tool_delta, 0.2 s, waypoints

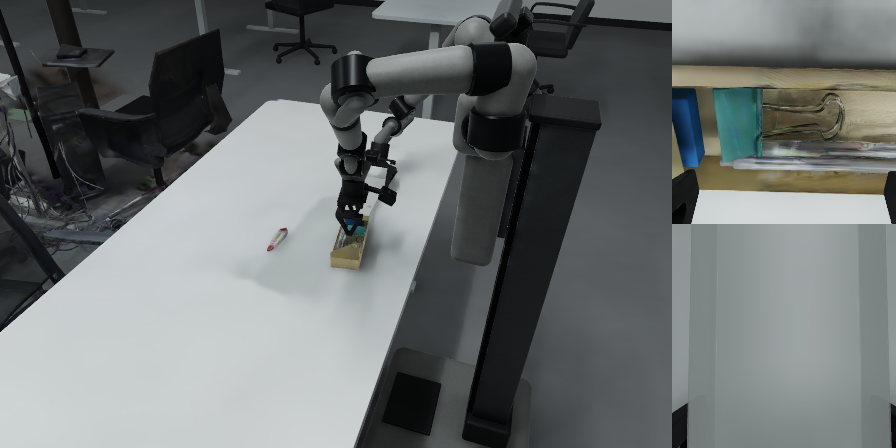R 109 850 1381, -17 87 -47, -94 0 33, 75. L 38 801 1129, -2 100 0, -17 0 -99, 89. Camera 870, 0 58 81, 100 0 0

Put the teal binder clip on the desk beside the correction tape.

R499499500501501500493 L504496507501501504501
